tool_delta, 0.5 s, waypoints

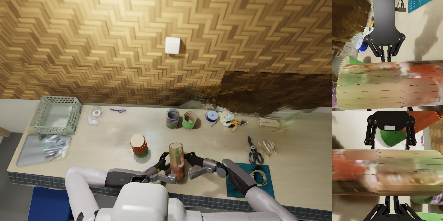R 138 1132 289, -72 55 41, -10 -68 73, 6. L 29 1135 273, 57 56 60, 9 68 -72, 70. Camera 1259, 1 88 48, 100 -2 0

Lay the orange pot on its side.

R484503514528506517501 L505502521480498472501
